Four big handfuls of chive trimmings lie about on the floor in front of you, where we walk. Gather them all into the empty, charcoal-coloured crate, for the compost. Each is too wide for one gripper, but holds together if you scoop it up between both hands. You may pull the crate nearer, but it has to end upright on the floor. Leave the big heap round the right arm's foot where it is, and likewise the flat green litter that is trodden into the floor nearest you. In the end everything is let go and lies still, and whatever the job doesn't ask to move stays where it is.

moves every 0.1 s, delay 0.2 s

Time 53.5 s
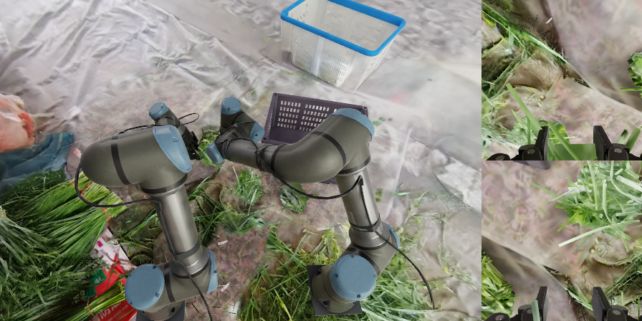C556 R487755432494600500501500400045 L454756432537593500499501600045

R552464492 L553463496501502500500
R552464493500501500500 L554463495
R552464492 L554463495501502500500
R553464493500502500500 L554462495
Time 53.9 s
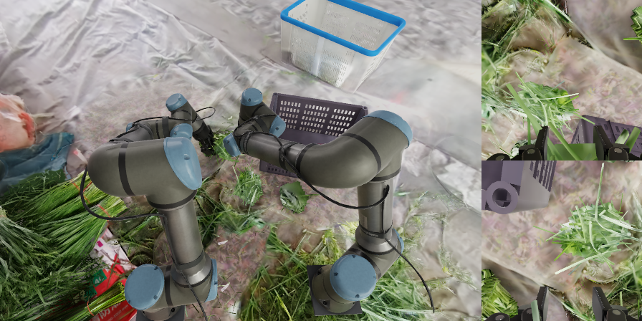C556 R506742430494600500499500400045 L474744430536593499501500600045

R553464492 L553462496501502499500
R553464496500502500500 L553462499
R552464498 L553462502501502500500
R552464503501502499500 L554462507
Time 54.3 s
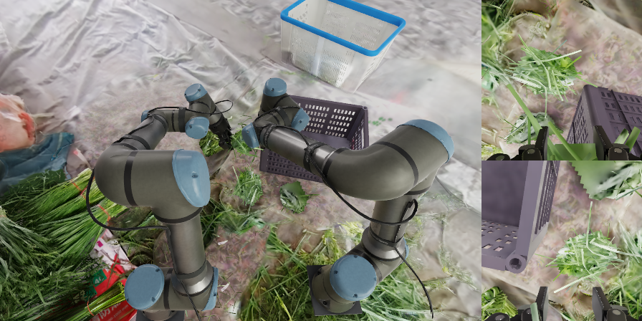C556 R525729428494600500497500400045 L493731429537593499503500600045

R551463507 L553463509
R551463512501502499500 L552464514500501500500
R550463515 L550464517500502500500
R549464518500502500500 L550464521
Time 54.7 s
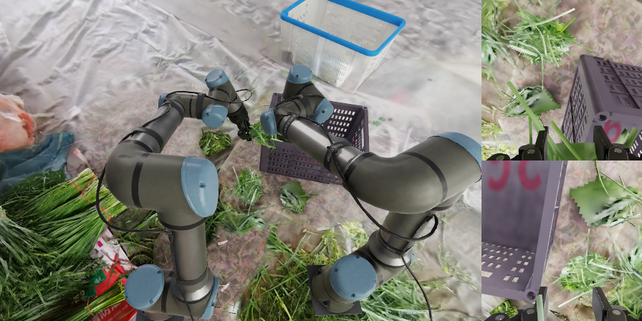C556 R544716430495600501495501400045 L512718432536593499504500600045

R548464519 L549465521500502501500
R548464520500502499500 L549465522
R548466519 L549465522501502501500
R549466520500502499500 L549466522501502500500
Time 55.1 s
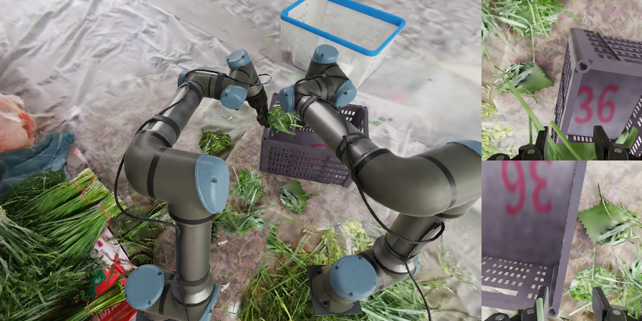C556 R562703437495600501493501400045 L530705440535594498507500600045

R549466519500502499500 L549466521
R543470517 L543470519500502501500
R537475515500502499500 L537473516
R521487509 L521485509
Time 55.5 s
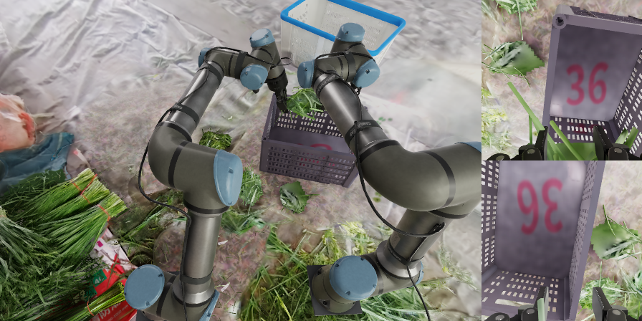C556 R579690444497600501491501400045 L548693448535594498509499600045

R509494504 L509493504
hold
hold
hold
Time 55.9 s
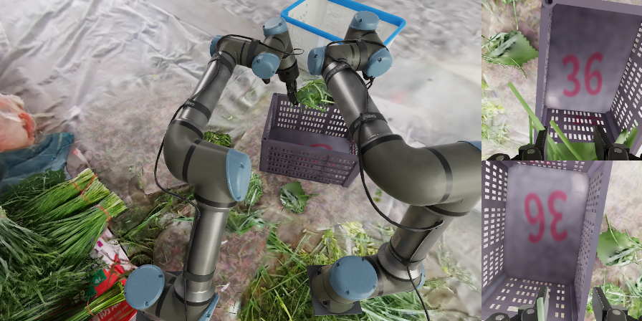C556 R585686446497600501490501401045 L553689450534594497509499600045

R499502500 L501500500
R498503500 L502501500
R499506501 L503505501
R501509501 L504508502
R502511502 L505511502499501500500
R503512502499501501500 L505510502
R503512502 L505510502
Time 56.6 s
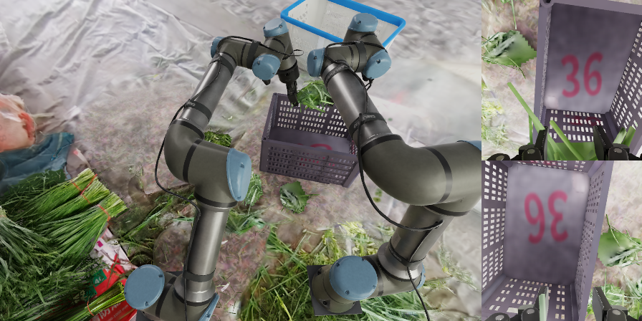C556 R585689447497600502490501401045 L554692451534594497509500600045

R502512501 L504509502500501500500
R502512501 L504510503
R502511502499501500500 L504511502500502501500
R503512502 L505510503
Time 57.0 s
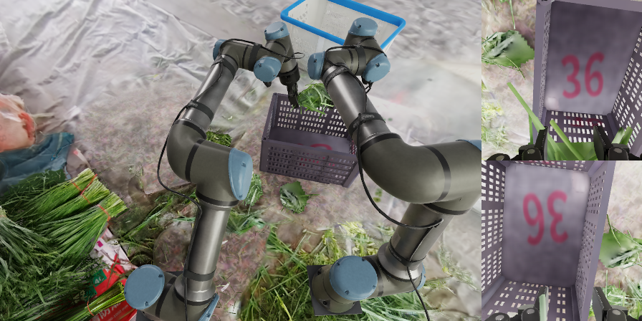C556 R586693447496600501489501401045 L555696451534594496511501599045

R503511502 L504509503
R503511502 L504509503
R503511502499501500500 L504509503500501500500
R503512501 L505510502
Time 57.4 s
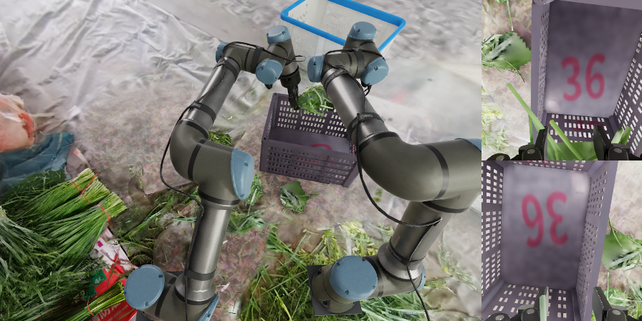C556 R587696448496600500488500401045 L556699453533594496512501599045

R503512501 L505510502
R503511502500501500500 L504509502499501500500
R503511502 L504510503
R503511502499501501500 L504510503
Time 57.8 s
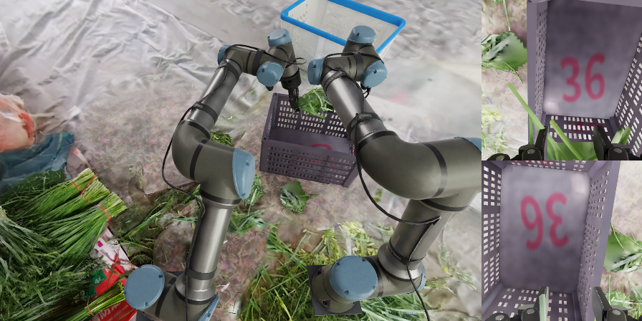C556 R588700449497600500487499401045 L557703454533594495512501599045

R503512501 L504510503500501500500
R503512502499501501500 L504510502
R503511502 L504510502500502501500
R503511502 L504510502
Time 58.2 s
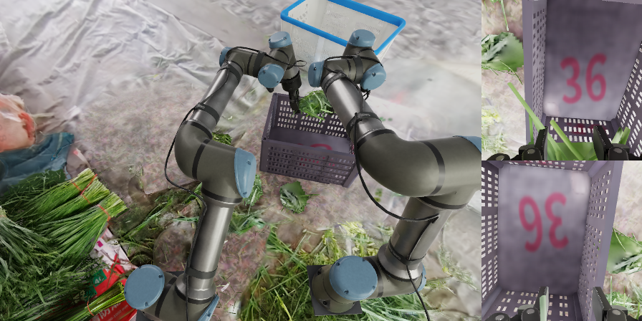C556 R589704449496600499486498401045 L558707455532594494514502599045

R503511501500501500500 L504511503
R503511502 L504510503
R503512502499502500500 L504511503499501500500
R503512502 L504510503
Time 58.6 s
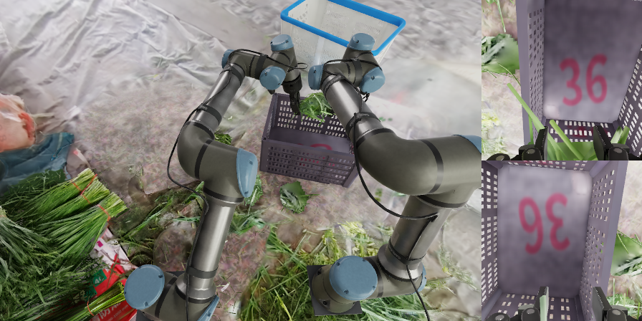C556 R590707450496600499485498401045 L560710456532595493515502599045

R503512501 L504510502
R503511502 L504510502500501500500
R504511502 L504510503
R503511502500501500500 L504511503500502501500
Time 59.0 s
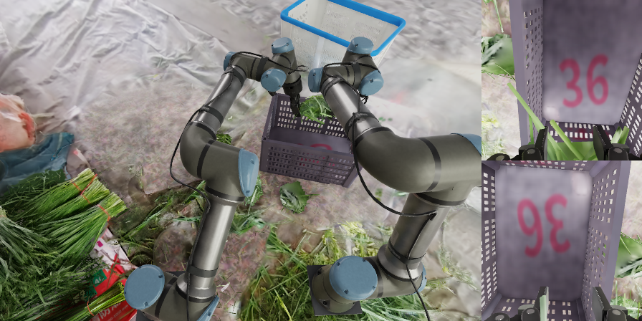C556 R591711451496600498484498401045 L561714457532595492516503599045

R503511501 L504509503
R503511501 L503510502
R504512501499501500500 L503510502
R503512501 L503510502
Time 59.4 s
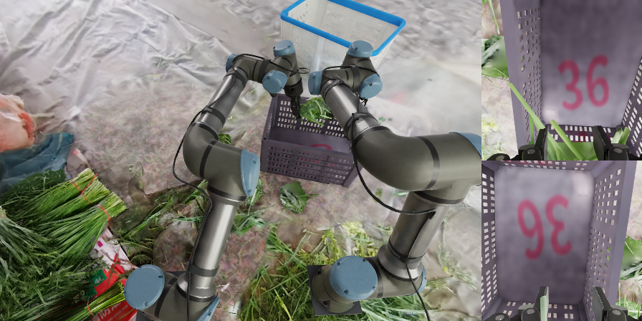C556 R593715451496600499483498402045 L562717458531595492517503598045

R503512501 L504511502499501501500
R503511501500501501500 L504511502
R503512501 L504511502
R503512501 L503511501
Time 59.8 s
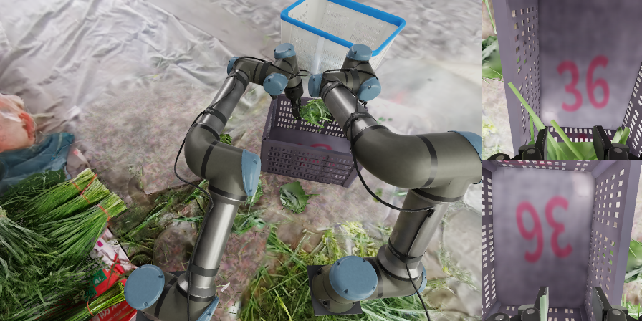C556 R594719452496600498482497402045 L563721459530595491518504598045

R503512502499501500500 L503512502500501500500
R503511502 L503512502
R503511502 L504511502500502501500
R503510501 L504510502
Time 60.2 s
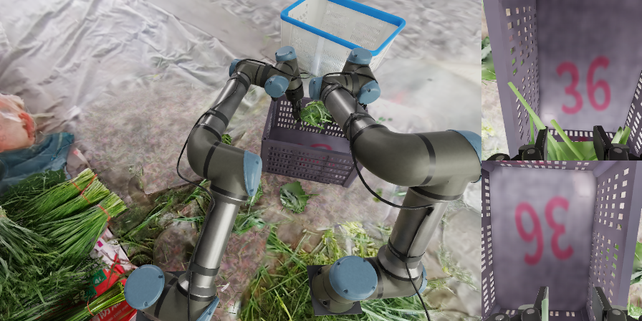C556 R595723452495600497481496402045 L564725459530595491518504598045

R503512500 L503511501
R503512500499501500500 L502511501
R503512501 L503511501
R503511501 L503511501
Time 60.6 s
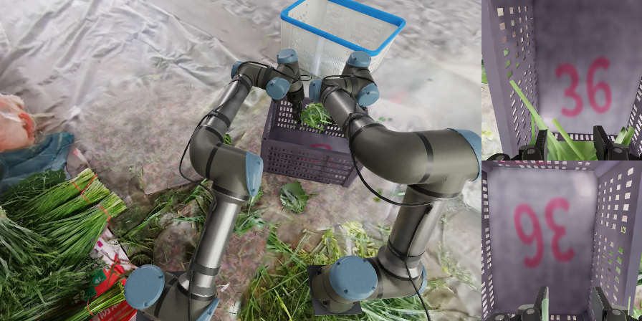C556 R596726453495600497481496402045 L565728460529595491520504598045

R503511502 L503511501499501501500
R503512500 L503511502
R503512500500501501500 L503512502
R503511500 L503511501
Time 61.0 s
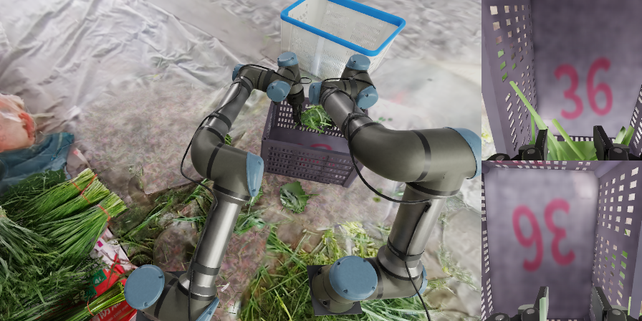C556 R597730453495600497480496402045 L566732460528595490520505598045

R503511501 L503510501
R502512501 L503511501
R502512500 L502512500
R503512500499501500500 L502512500499501501500
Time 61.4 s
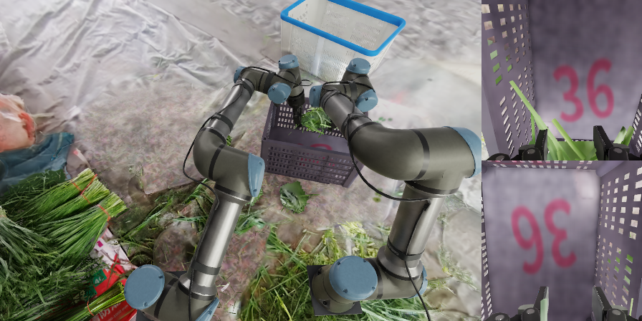C556 R598734453494600497479496402045 L567736461528595490520505598045

R503512500 L503511500
R503512500 L503510501
R502511500 L503511500
R503512500 L503511501
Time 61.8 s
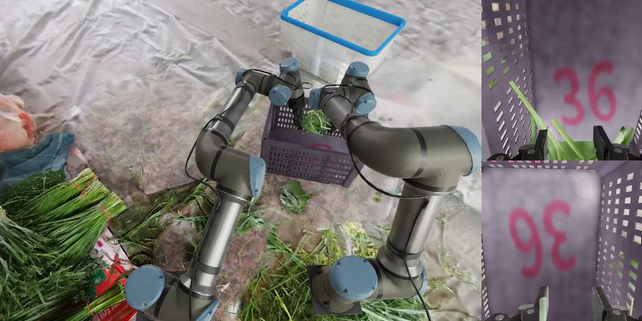C556 R598738454494600496478495402045 L568740461527595488521506598045

R503512500 L502512500
R503512500 L502512500
R502511500 L502511500500501501500
R502511500 L503511500
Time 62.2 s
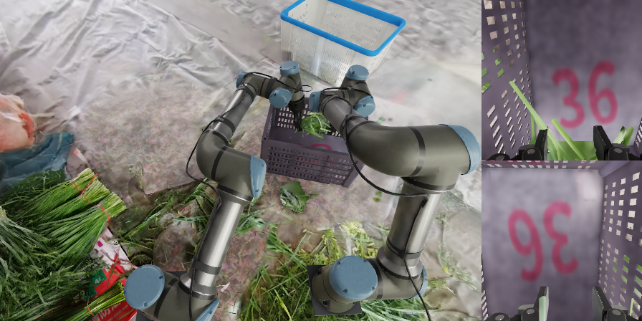C556 R599742454494600496478495402045 L568744461527595489521506598045

R502512499 L502511500
R503512499 L502511500
R503512499499501500500 L502512499
R503512500 L502512499
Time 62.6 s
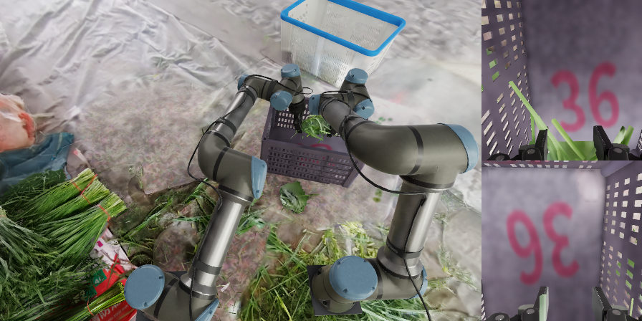C556 R600746454494600496478495402045 L569747462527596488522506597045

R502512499 L502512499500500501500
R502511500 L502512500
R502512499 L503512499
R502512500 L503510500
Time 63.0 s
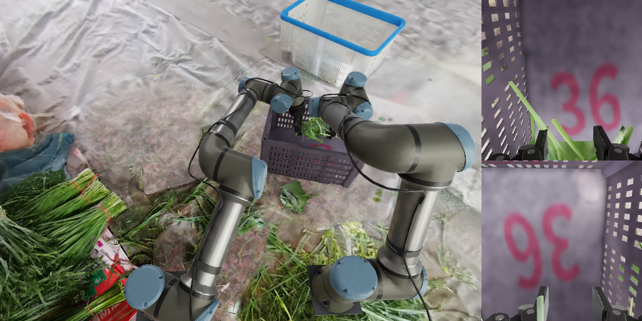C556 R601749453494600495478494403045 L570752461526596488522506597045

R502512499 L502511499499500501500
R502511499 L502512499
R503512499 L502511499
R503512499 L502511499
